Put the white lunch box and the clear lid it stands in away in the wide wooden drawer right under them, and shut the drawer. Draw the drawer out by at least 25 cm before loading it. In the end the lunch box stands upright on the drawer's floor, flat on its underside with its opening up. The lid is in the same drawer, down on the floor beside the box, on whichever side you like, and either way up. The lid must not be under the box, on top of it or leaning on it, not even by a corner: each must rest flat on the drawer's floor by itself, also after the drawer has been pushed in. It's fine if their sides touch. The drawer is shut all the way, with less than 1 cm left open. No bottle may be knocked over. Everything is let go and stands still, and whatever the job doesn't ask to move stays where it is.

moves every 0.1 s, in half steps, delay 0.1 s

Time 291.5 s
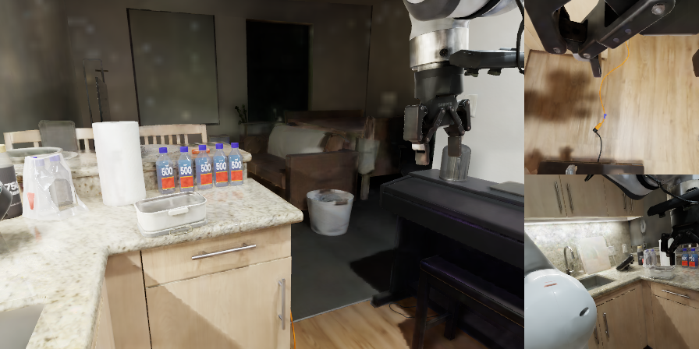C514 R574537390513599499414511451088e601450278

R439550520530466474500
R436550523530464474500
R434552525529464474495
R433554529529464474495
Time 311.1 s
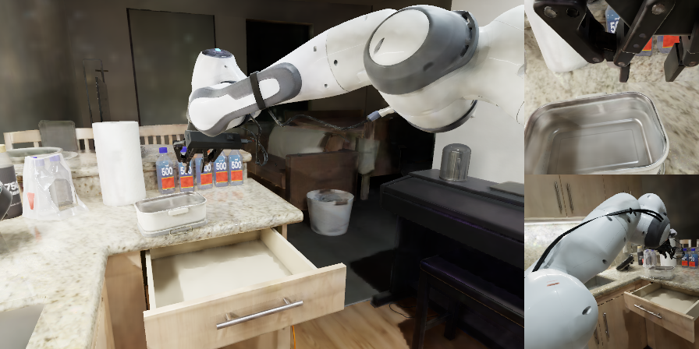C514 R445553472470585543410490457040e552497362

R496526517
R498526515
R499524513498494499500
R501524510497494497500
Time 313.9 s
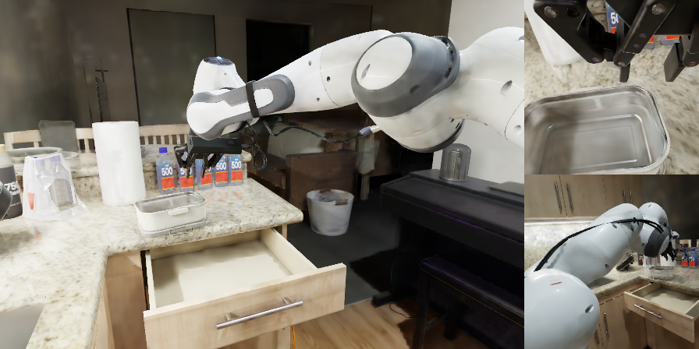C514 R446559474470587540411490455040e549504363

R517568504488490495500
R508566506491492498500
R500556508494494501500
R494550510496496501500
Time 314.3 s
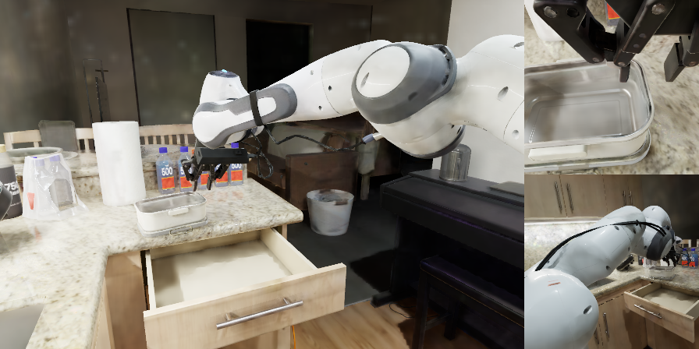C514 R450570473473590534412491453040e550507365

R492534510
R488530511
R486526512
R485524512
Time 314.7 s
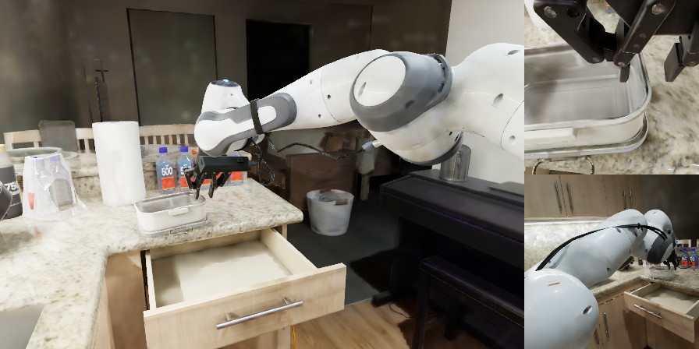C514 R451575474474591532412491452040e550510365

R484524510
R482522511501498506500
R482520511501498506500
R483520513503498505500
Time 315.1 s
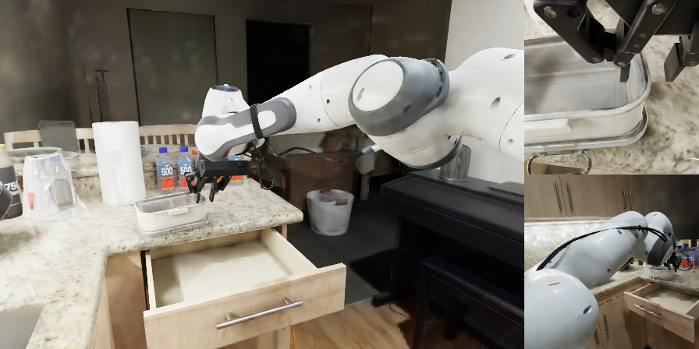C514 R451578473474591531412491453040e550511366

R481520513503498505500
R481514513504498507500
R481510515504498507500
R481506515506498507500
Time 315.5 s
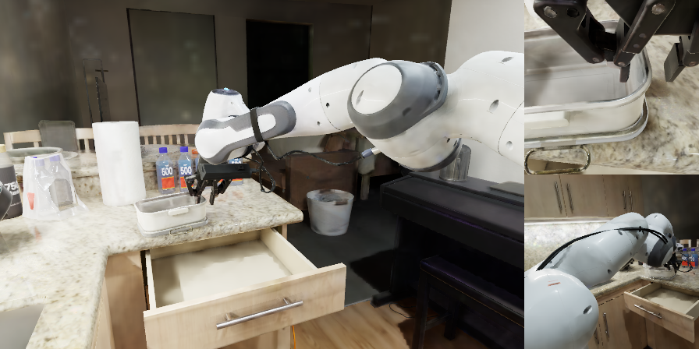C514 R451580473474591531412491453040e549512366

R483504515505498505500
R483504513503498505500
R485504512503498505500
R485504512503498505500
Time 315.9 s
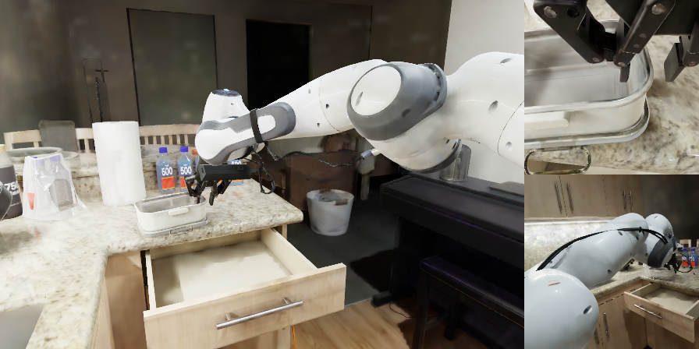C514 R450580473473591531413491452040e549513366

R488500511
R492496510
R498494507
R499492504
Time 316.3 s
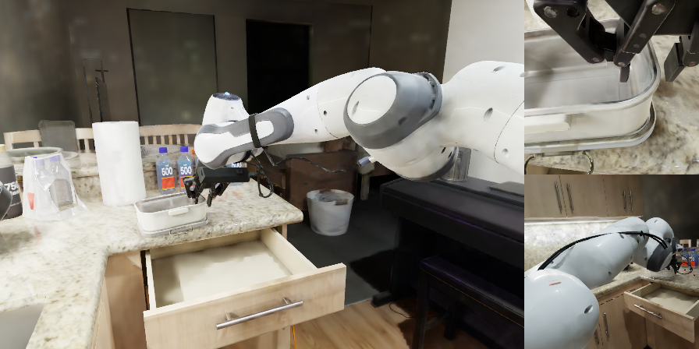C514 R449581475471590532413489451040e548516366

R502496501
hold
R503500497
R503502497
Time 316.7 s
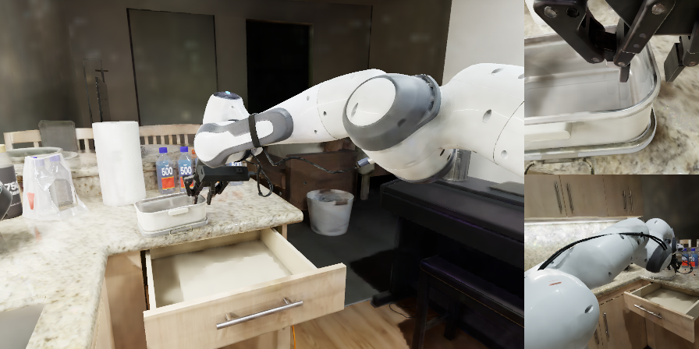C514 R448580475470590532413489451040e548516366

R503502497
R503502497
R503502495
R503502495
R503502495
R503502495
R503502495
R503500497
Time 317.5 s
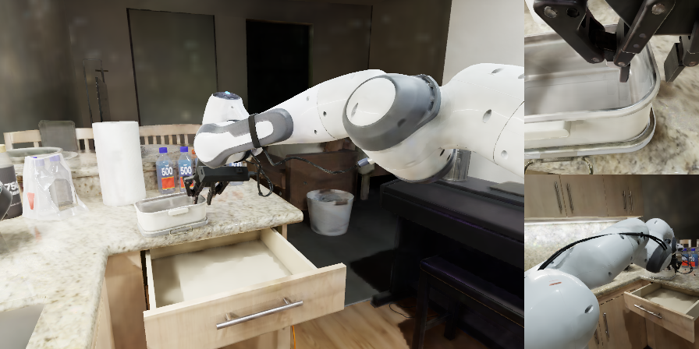C514 R448581475471590532413489451040e548516366

hold
hold
hold
R502496500500502500460
R502496500500502500460
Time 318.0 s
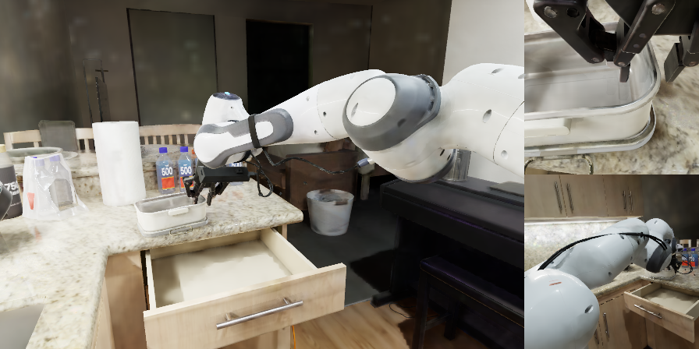C514 R448581475471590532413489451037e548516366

R502498500500502500462
R502498500500502500472
R502498500500500500481
R502498500500500500491
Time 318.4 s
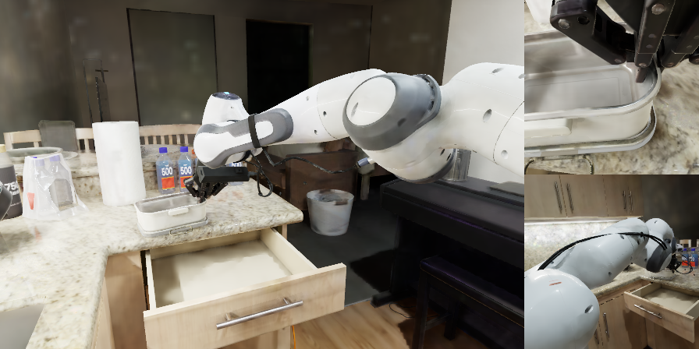C514 R448581475471590532413489451005e548516366

R502498500500500500495
R502500501500500500495
R500500502500500500495
hold
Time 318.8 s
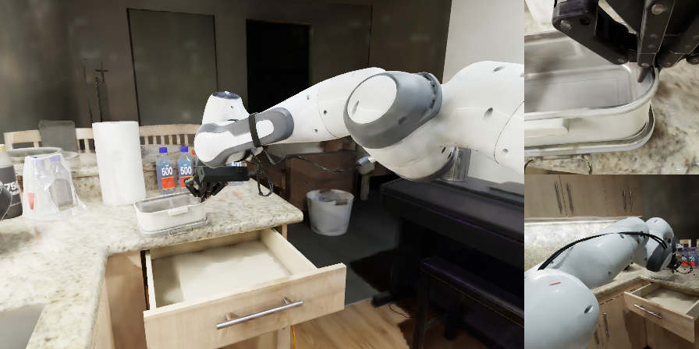C514 R449581475471590532413489451005e548515366

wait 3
R500480500
R500462500
R510444491500508500495
R520430481500516500495
R536444462500532500495
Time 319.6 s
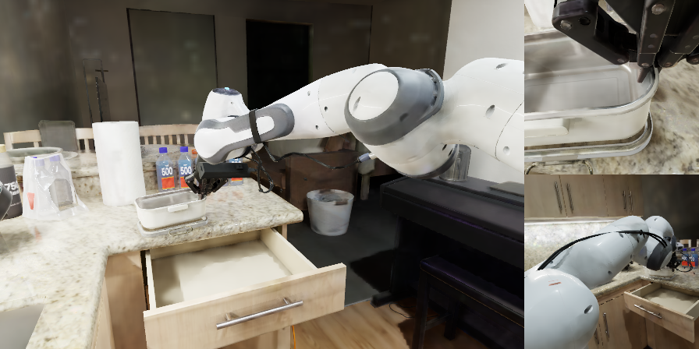C514 R449576475472590533412489454005e550511365

R550462446500542498495
R562480435501550498495
R571492430501552498495
R577496429502554500495
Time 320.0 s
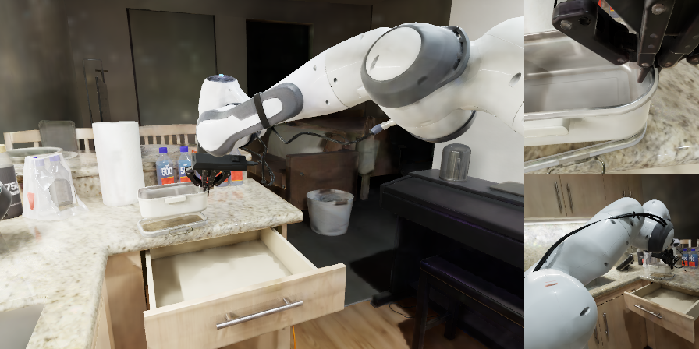C514 R454572469479591536405490472005e553499363

R577492429504554501495
R575488429504554501495
R571484428504554501495
R564480428505554503495
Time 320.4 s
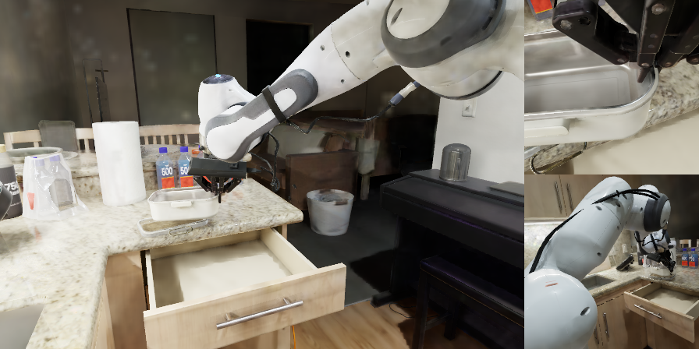C514 R467573459493591540400491503005e557484357

R558480428507554502495
R556480428506554500495e496428429
R556480426506554500495
R554478427504554501495
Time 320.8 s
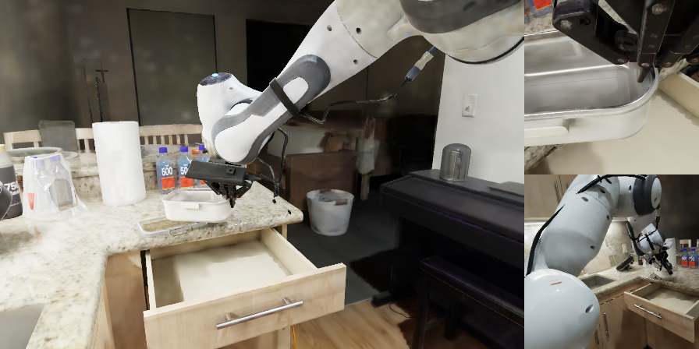C514 R477574450505591542405492531005e558475349

R551478425502554501495
R551478425502554501495
R549480424503552503495
R544482423501552504495
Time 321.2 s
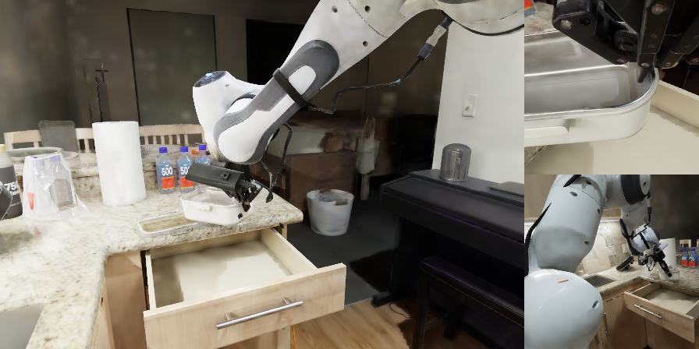C514 R487573441518590540418492556005e559469342

R542484423501552504495
R541484424501552504495
R537484427501550506495
R519484444500536506495
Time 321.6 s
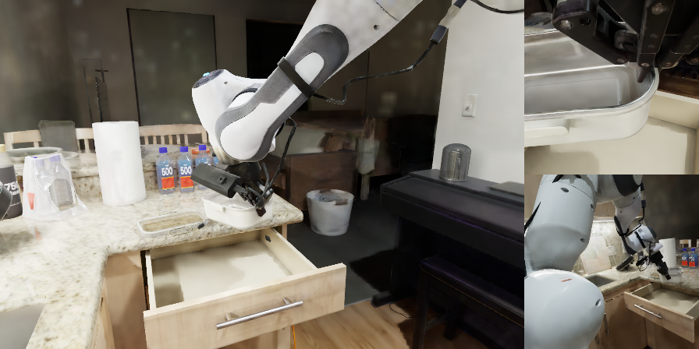C514 R497573431529589534436492577005e560464337

R514484449500532506495
R507484455500528506495
R504486458499526504495
R500486461499522504495
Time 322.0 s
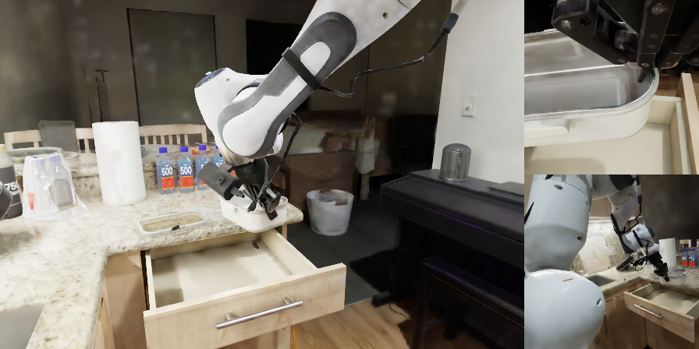C514 R502572426534590529448492585005e562462335

R490486469499514504495
R487486474500512506495
R485486475500510506495
R485486475500512506495
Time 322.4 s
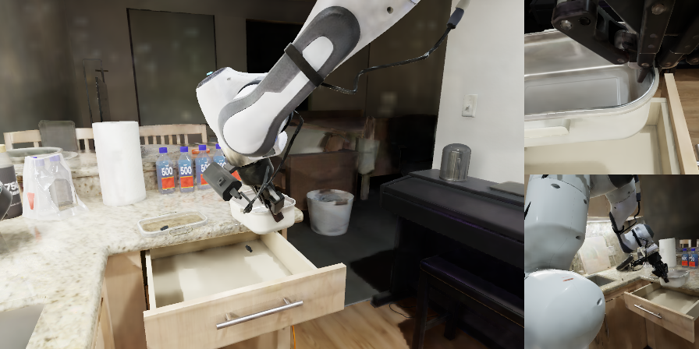C514 R505572423536589526456492590005e562461333

R485486475499512504495
R485486475499510504495
R482486478499508504495
R477488483500504506495
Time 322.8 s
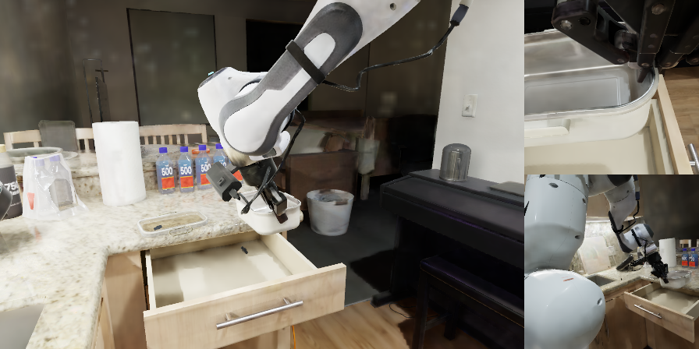C514 R508572420538589524463491592005e563460332

R474488486500502506495
R472488488
R471486491
R469486491500498506495
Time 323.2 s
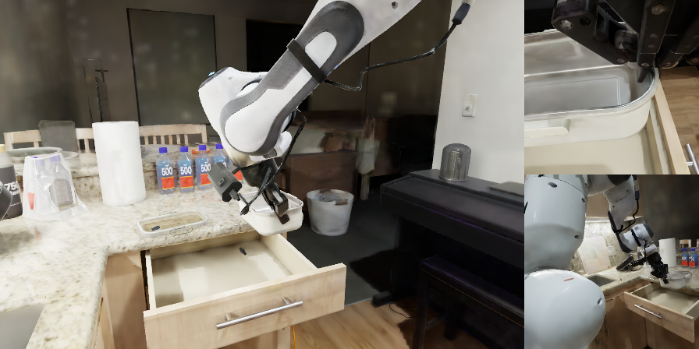C514 R508572419539589523465491593005e563460332

R471488493
R479490499
R486496503
R494500508
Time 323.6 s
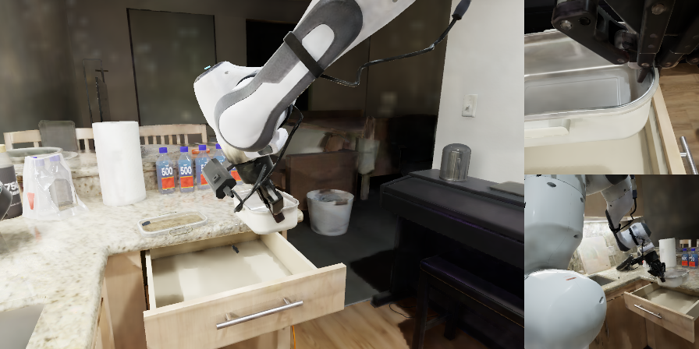C514 R505570417537590523464490593005e563459330

R496504509
R498506507
R495506505
R495506503
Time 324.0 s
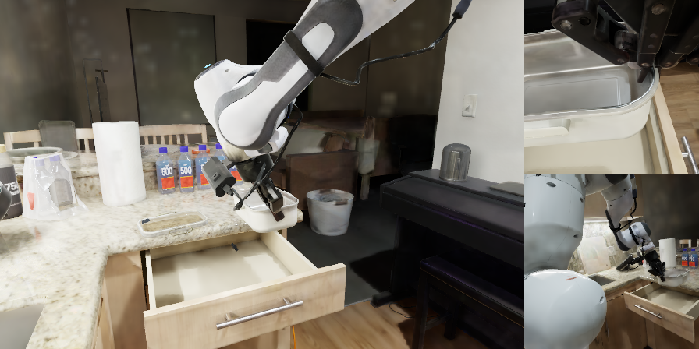C514 R505570418537590524465490593005e563459330

R495506503
R497506503
R497504503
hold
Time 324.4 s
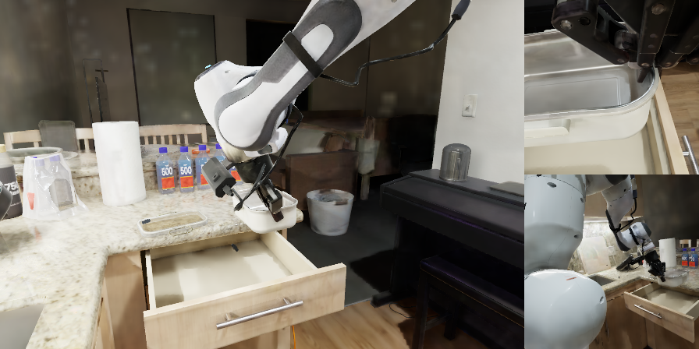C514 R504570418536590524464490593005e563460331

hold
hold
hold
hold
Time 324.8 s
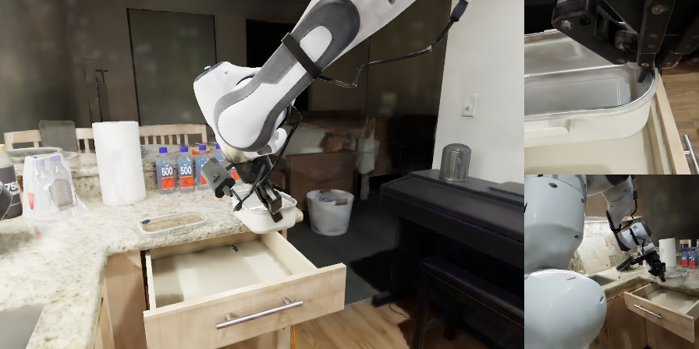C514 R504571419536590524464490593005e562460332

hold
R504522499498500499495
R504542499493500498495
R504570499491500496495
R504592501488500495495
R501584506491500496495
R502586508491500496495
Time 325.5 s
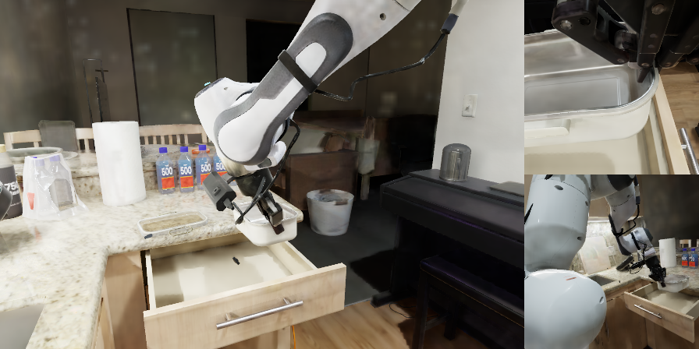C514 R505581417538590519463496593005e559464335

R501586510491500496495
R500572508491500496495
R498576515493500498495
R495582522493500498495
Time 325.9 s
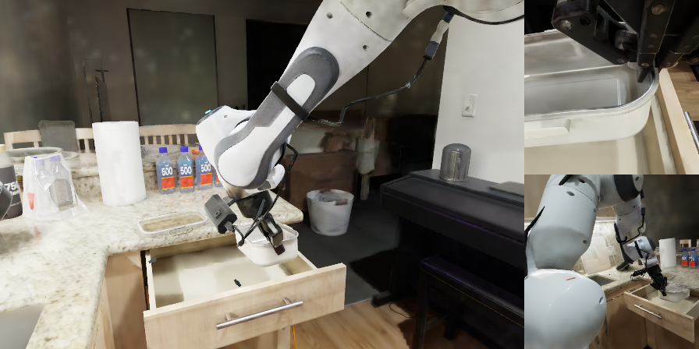C514 R505593418540591514464502593005e556469341

R495566522
R489562538500500500495
R482560552504500501495
R478556561509500502495
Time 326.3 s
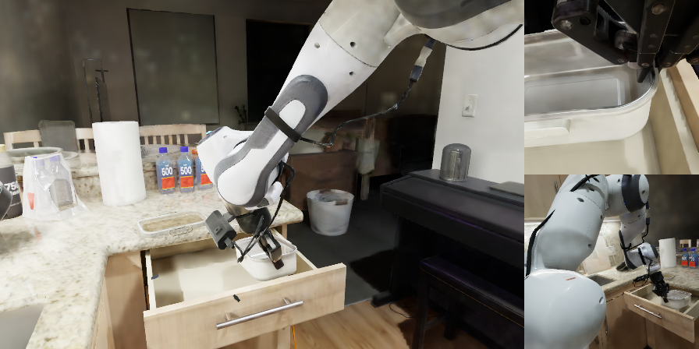C514 R504603421540591512464503593005e552476347

R478554561508498500495
R483548556510498499495
R486544543512498499495
R490538534514498499495
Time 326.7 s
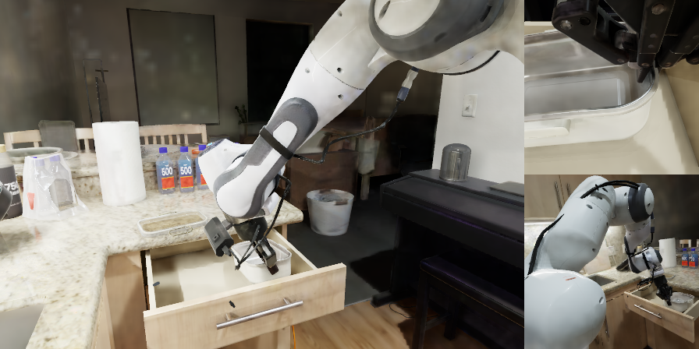C514 R502611428538592514464501593005e550482351

R494532524514498499495
R496526517514500499495
R497518511514502499495
R498520509512502499495
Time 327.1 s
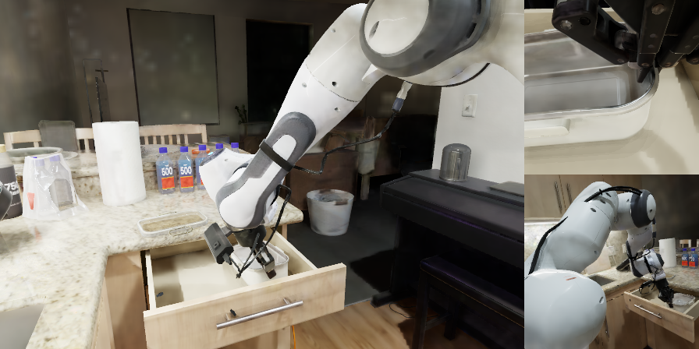C514 R501615431536592517463497593005e549486352

R501522506514502499495
R503524503514502499495
R504526501514502499495
R505520497510502498495
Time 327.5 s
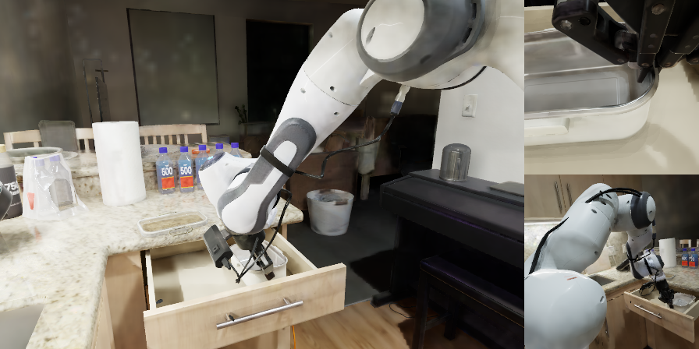C514 R500617432535591520463494593005e548486353

R509516494508502498495
R511512493507502496495
R511512493505502497495
R511512493505502497495
R511512493505502497495
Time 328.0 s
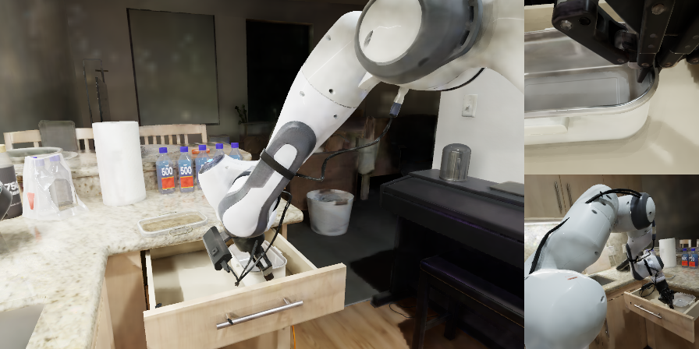C514 R499617432535591521464492593005e547487352

R511512493505500497495e489498490
R511510493
R511506493
R511504493
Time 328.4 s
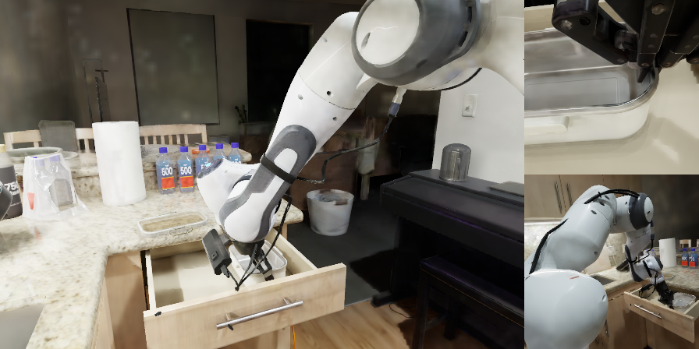C514 R499618432536590524463490593005e546487352

R511504493
R509504494
R506504492
R504502493
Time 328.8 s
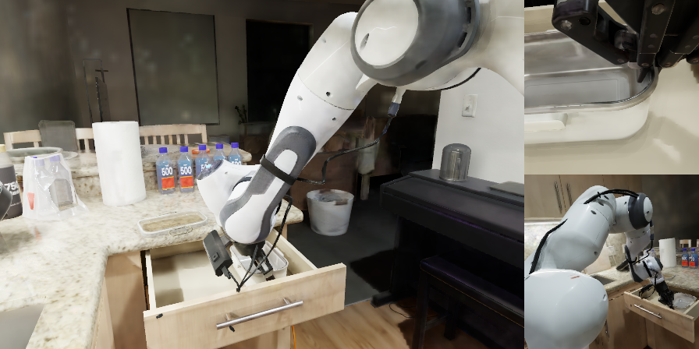C514 R500618432536590524463490593005e546487351

R504502493
R504502493
R504502493498502500530
R504502493498502500530
R502502493498502500528
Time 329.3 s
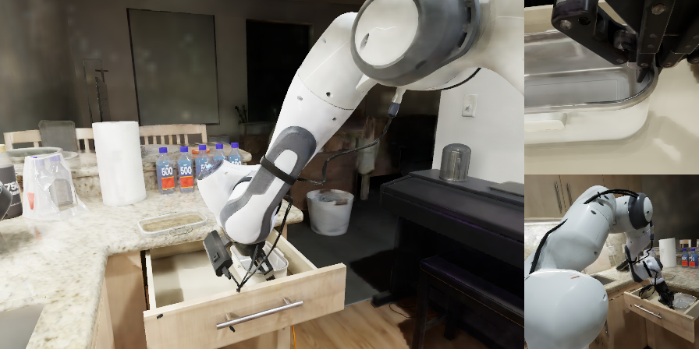C514 R501619431537590523464491593015e546487351

R496496499500500502519
R491490504500500502511
R491490504
R491490504
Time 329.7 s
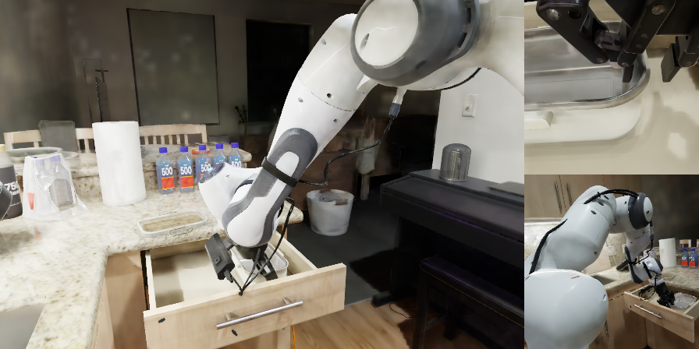C514 R502620431537590523464491593034e546487351

R493490504
R492492502
R496496501
hold
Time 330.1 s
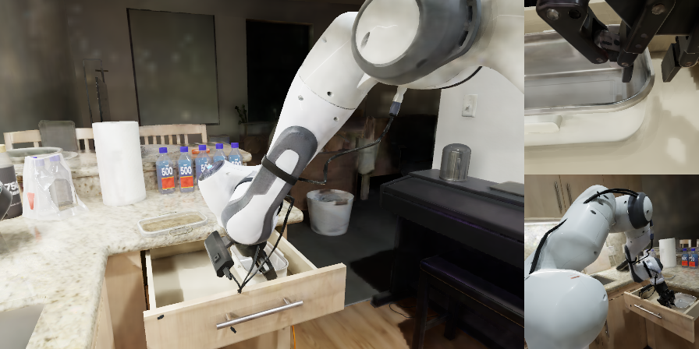C514 R501618432537590524464490593035e546487351

R499502496
R499502496
R501486496
R501468498
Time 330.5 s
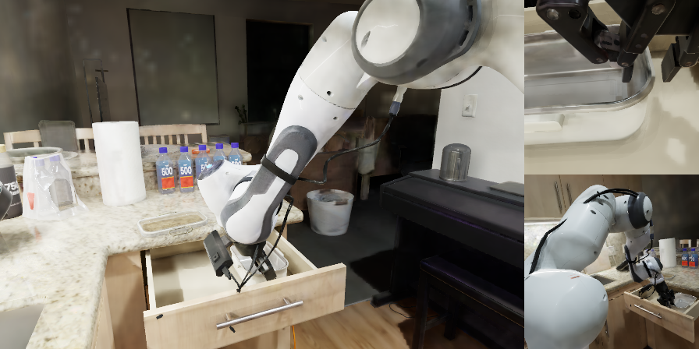C514 R500618431536590524464490593035e546486351

R502440500
R502416500
R497398505497482497500
R492388510495466497500
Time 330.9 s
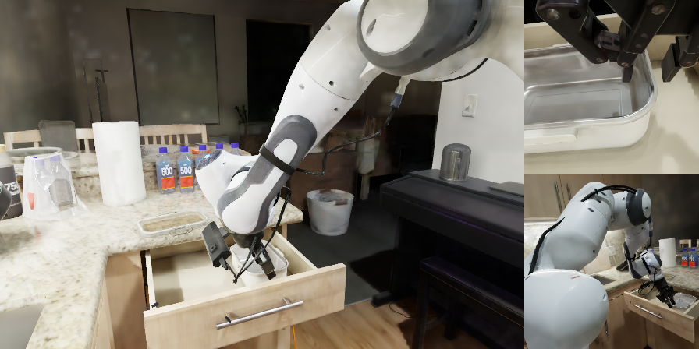C514 R498609433536590525463489592035e548482349

R491386515495454495500
R494388516494450493500
R495394520496446493500
R489398523498444490500
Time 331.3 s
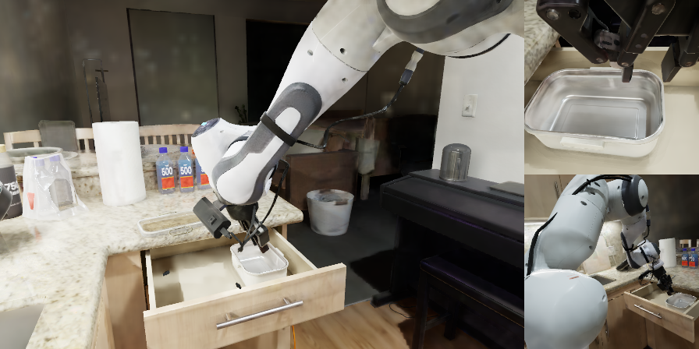C514 R493593436529591531444490582035e551476345

R483412529498442490500
R475422533500442492500
R471440538500442492500
R464454544500442494500
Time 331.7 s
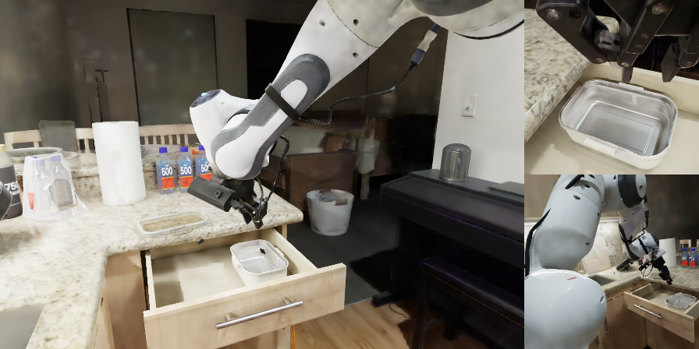C514 R489581439524590536427493567035e555471343

R459466550500442494500
R456472553501442496500
R450478556501442496500
R445486559501440496500
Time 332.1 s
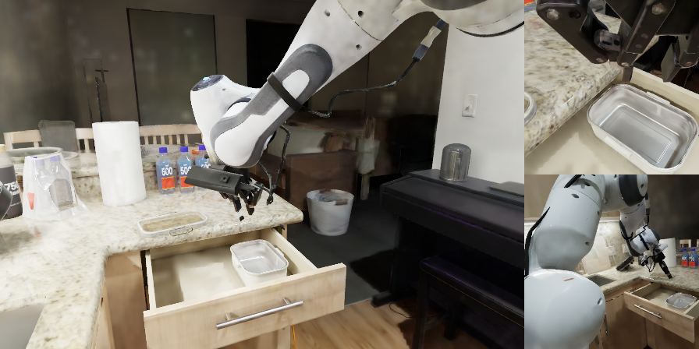C514 R482573444514590541410495543035e556471344

R440492565501440496500
R437496568501442496500
R433498569501442496500e484552543
R431498569501442496500
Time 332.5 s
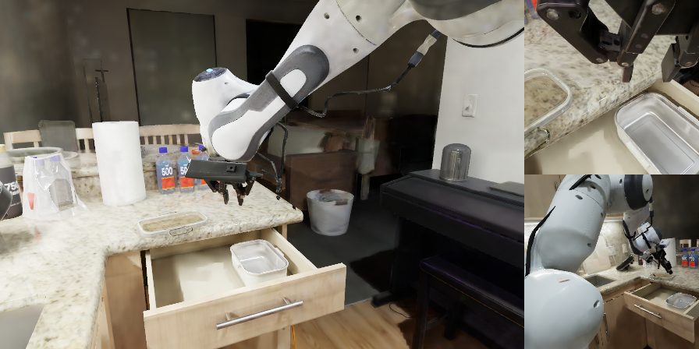C514 R475570450505590543402496520035e556474347

R428500568501442498500
R428498566500442498500
R428498568500444498505
R432498567500446498505
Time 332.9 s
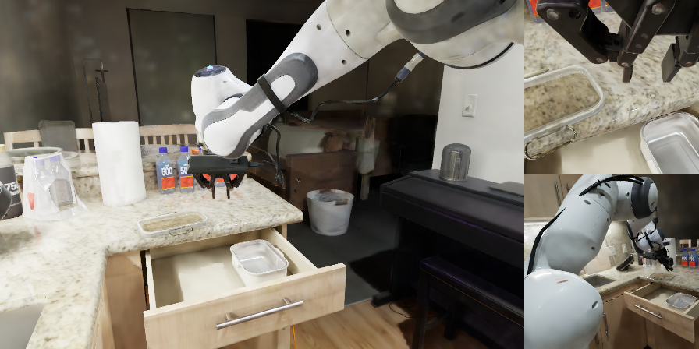C514 R465568457494590543401499489036e554480352

R450504556500460500500
R457506550498464499500
R464508544498468499500
R467506541497470497500
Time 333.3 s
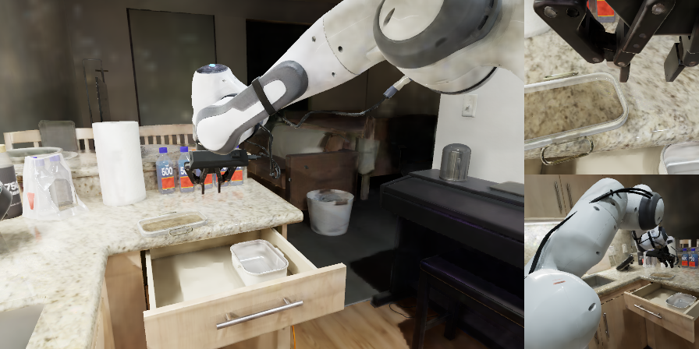C514 R458567462487590542404499472040e553486356

R472506538497474497500
R483508529498482499500
R486508526498484499500
R490510525498484499500
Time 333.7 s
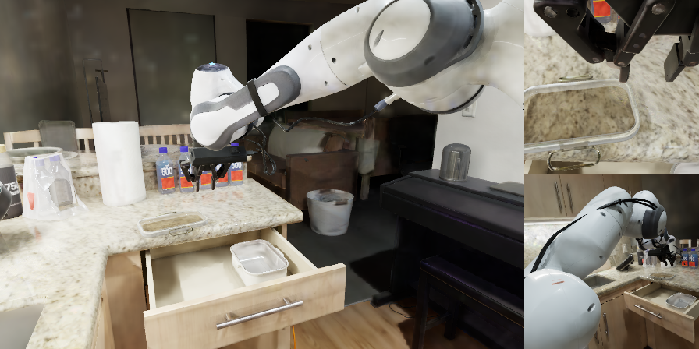C514 R453566466482590540408499461040e551493359

R490508525499484496500
R490508525499484496500
R490508525499484496500
R493510522498488499500
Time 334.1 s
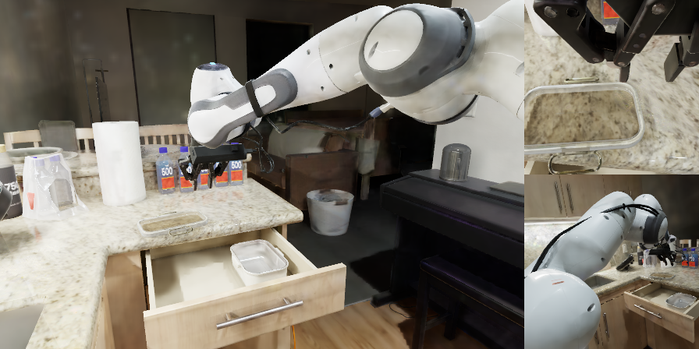C514 R451565468480590538411500454040e550496360

R496512517498492499500
R501512514
R503512512
R504512509
